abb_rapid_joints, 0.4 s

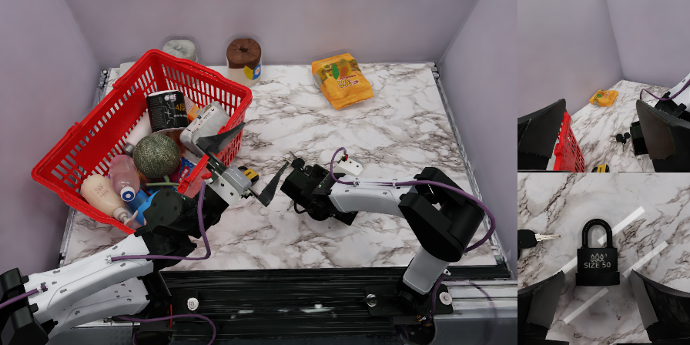R joints 49 99 52 -37 48 81, 263 -153 20, 59 -44 -68, -57 -82 3, 99. L joints -59 48 33 38 -11 23, 210 44 365, 62 -69 37, -62 -72 -30, 104. Camera -162 56 938, 49 -1 -87, -2 -100 0
T_ROB_R: MoveAbsJ [48.6,98.5,51.6,-37.2,47.9,81.1], vmax, fine, tool0;
T_ROB_R: g_MoveTo 98.6;
T_ROB_L: MoveAbsJ [-59.5,48.1,32.9,38.2,-10.6,23.3], vmax, fine, tool0;
T_ROB_L: g_MoveTo 104.0;

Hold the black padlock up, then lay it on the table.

T_ROB_R: MoveAbsJ [48.7,98.3,51.3,-37.1,47.7,81.2], vmax, fine, tool0;
T_ROB_R: g_MoveTo 44.9;
